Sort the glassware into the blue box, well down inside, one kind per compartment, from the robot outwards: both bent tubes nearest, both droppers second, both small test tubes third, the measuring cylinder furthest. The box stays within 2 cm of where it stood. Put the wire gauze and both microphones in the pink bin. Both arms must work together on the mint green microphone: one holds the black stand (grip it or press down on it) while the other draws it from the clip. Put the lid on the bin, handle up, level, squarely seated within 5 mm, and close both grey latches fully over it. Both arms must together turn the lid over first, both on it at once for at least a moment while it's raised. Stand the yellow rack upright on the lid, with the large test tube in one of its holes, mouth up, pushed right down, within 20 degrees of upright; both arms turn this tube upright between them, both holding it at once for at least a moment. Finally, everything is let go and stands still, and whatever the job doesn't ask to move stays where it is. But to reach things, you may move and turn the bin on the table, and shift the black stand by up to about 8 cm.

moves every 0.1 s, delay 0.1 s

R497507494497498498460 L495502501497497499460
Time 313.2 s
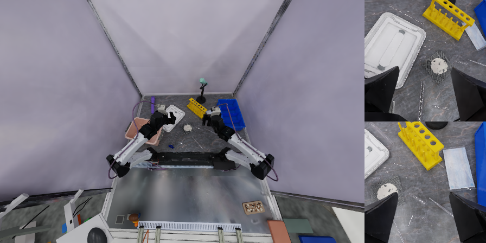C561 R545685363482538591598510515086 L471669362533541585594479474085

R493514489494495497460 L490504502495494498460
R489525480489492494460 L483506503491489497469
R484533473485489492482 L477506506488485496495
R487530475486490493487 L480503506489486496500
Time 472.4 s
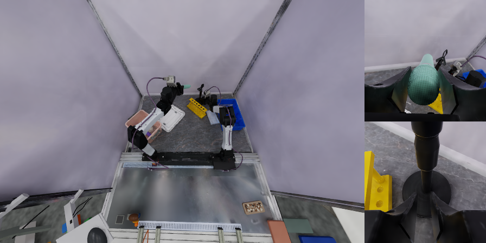C561 R541721446442521579581502559022 L490632409529497596593477471045

R505460492503506504500 L456524478481491497490
R503463493503505504500 L461522482484492498490
R500461491503506504500 L460521480484492497490
R497462489502506504500 L461522479483492497490
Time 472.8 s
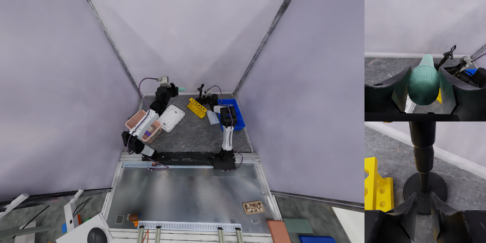C561 R543716445445520581583503556022 L478633404522507597594471481045

R495463485501507504500 L457525477481491497490
R495465488502506504500 L464523480484492498490
R496464488501506504500 L464520478484492497490
R497465488501507504500 L463518477484492497490
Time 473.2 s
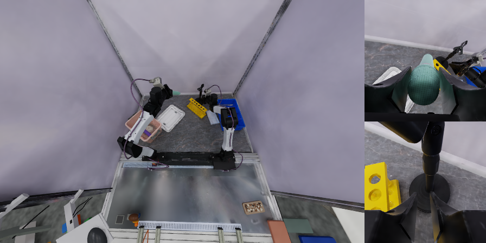C561 R541712442448521583585504552022 L467635400514519597594466493045

R497467485499508504500 L457517475483491496490
R497469486500507504500 L464511478486493496490
R496468486500507504500 L466505476487493495490
R496469485500507504500 L467504474487494495490
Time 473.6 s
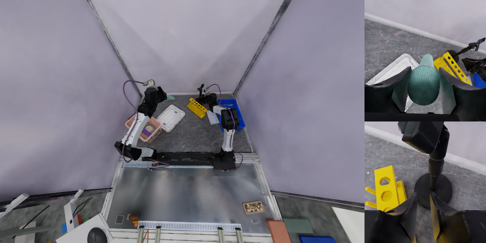C561 R539707439452522585588506548022 L455640395504533594593465508045

R496471483499508504500 L462506472485493495490
R497472485500507504500 L469506476488495495490
R494471484499508504500 L470507474487495495490
R493472481497509504500 L471509473486495495490
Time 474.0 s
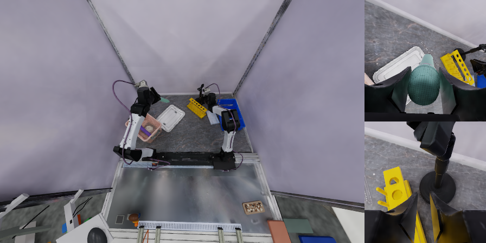C561 R537704436456524586590507544022 L443640391497542591591463520045

R490473478496510504500 L465509471484494494490
R492475480497509504500 L472507475487495495490
R491477480496510504500 L473509474486495495490
R492481479495511504500 L474512474485496494490
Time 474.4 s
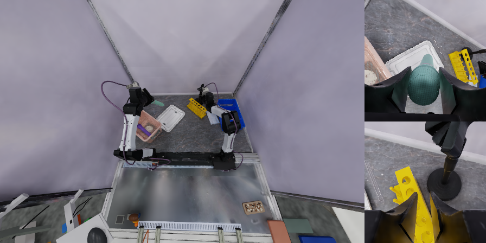C561 R532700431461528587592510538022 L431641385491552585587463532045

R489482476493513504500 L466512472483494494490
R491480480495511504500 L473512478486495495490
R488479479495512505500 L476516478484496495490
R487479480495515506500 L476518476483498494490
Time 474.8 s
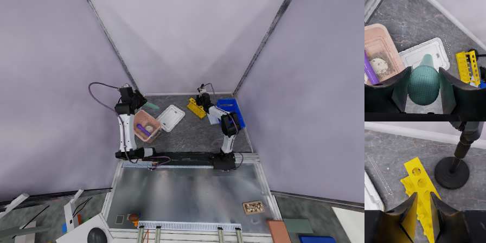C561 R527701425467537587594512531022 L420641379485560578582463544045

R482478479494517507500 L468516474482496494490
R484473485497514507500 L474514478485497495490
R484473487498515507500 L478515476484498495490
R487477488497517507500 L478515475483498494490
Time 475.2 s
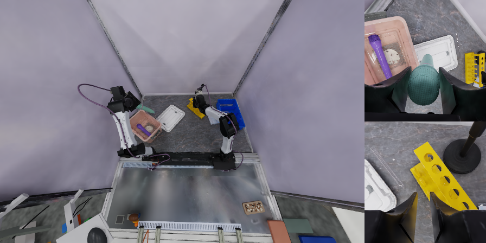C561 R520703418474546585597515521022 L408643374481570569576466555045

R484482485496519508500 L469514473482496493490
R484484488497516507500 L475513477485497494490
R482495485495517507500 L479520476484498493490
R483505485493519507500 L482524475484499492490
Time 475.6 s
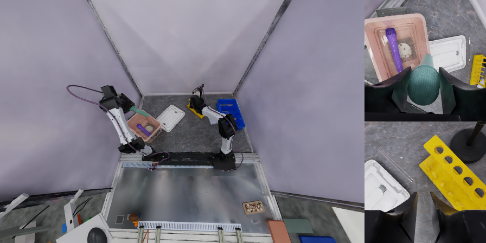C561 R513700413482549585598520510022 L397645369478578559570471565045

R483511485492520507500 L480523476484498492490
R479515480491520507500 L489533486482499492490
R479516478491521507500 L504542497481502490490
R480513479491521507500 L513547502480503490490
